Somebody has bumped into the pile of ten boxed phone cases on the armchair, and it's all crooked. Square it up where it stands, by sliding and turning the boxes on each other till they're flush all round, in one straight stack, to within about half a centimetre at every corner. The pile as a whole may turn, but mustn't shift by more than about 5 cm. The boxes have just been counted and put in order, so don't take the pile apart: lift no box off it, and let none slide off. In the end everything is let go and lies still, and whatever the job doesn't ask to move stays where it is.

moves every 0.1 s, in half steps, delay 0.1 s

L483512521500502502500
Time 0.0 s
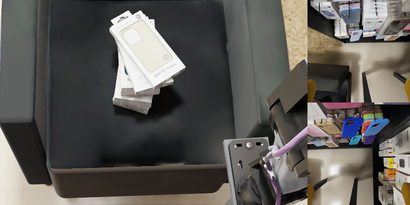C567 R643657198547588504508500400093 L630659324544590505510500400093

L464524542500502506500
L449532557500506508500
L458518538500510502500
L456512528500516500500
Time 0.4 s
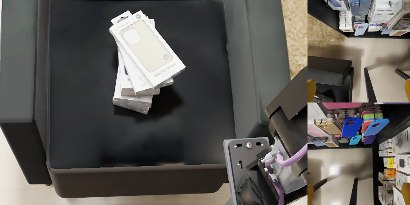C567 R643657198547588504508500400093 L625664333538592507514501401093

L452514530498520500500
L446522539498518502500
L454520528498516502500
L457520520496520504500
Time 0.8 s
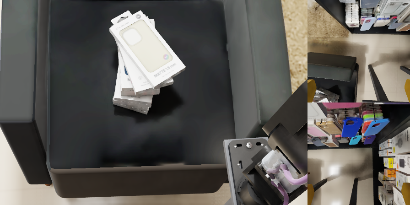C567 R643657198547588504508500400093 L618668342536593507513502401093

L457522524496520504500
L446528537496518504500
L457528524494518506500
L461532522492520506500
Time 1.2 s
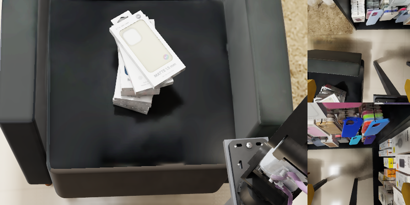C567 R643657198547588504508500400093 L610671350534594508511505401093

L461534524490520505500
L450540533490518507500
L461532524490516505500
L463534520492518504500
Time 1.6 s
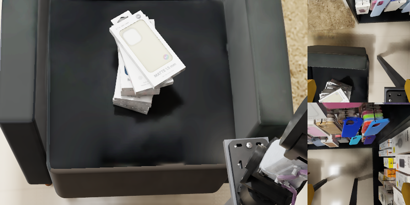C567 R643657198547588504508500400093 L602676359530595506508504400093

L461536522494518504500
L450542533494514506500
L463534526494514504500
L462536528494514504500
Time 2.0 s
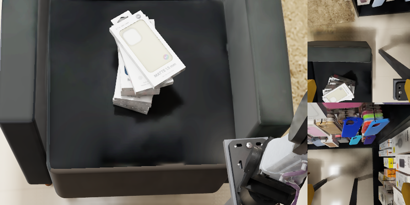C567 R643657198547588504508500400093 L595681365526596504504503400093

L456540530496516506500
L444548535496514508500
L457540526496512506500
L455542524496514508500
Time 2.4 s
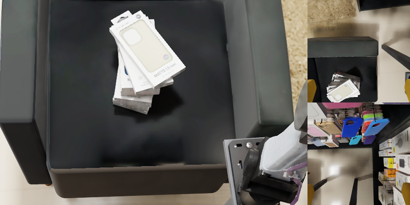C567 R643657198547588504509500400093 L588687371523597503501503400093

L451544525498514508500
L440554529495514510500
L451546519494512508500
L453546520496512508500
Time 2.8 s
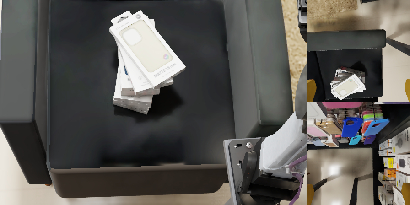C567 R643657198547588504509500400093 L580694377519598502498503400093

L449548517496512508500
L439558521495512510500
L449550513494510508500
L451552511495512510500
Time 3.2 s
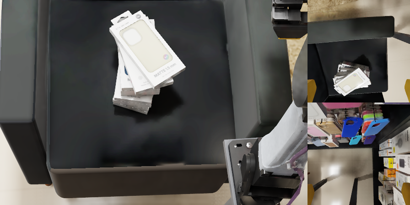C567 R643657198547588504509500400093 L571701382515599502495503400093

L449554511495514510500
L439562515493512510500
L449552509494510508500
L448554507494510508500
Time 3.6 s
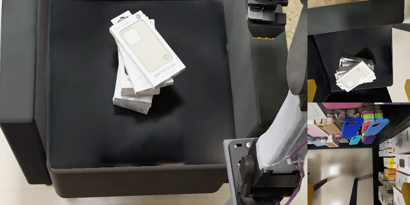C567 R643657198547588504509500400093 L563709386510599502492503400093

L448554505495512510500
L437564509493512510500
L450556503492510508500
L450556503494512508500
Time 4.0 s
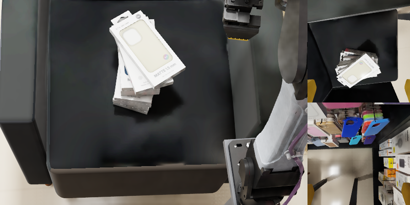C567 R643657198547588504509500400093 L554716389506600502489503401093

L448556505493512510500
L442562505493512510500
L450556501492510508500
L456550498492510508500
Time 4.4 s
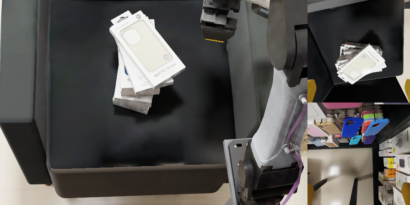C567 R643657198547588504509500400093 L546724392501600503486503401093

L464542498494510506500
L468540496492508506500
L470536492492506504500
L476532491492506504500
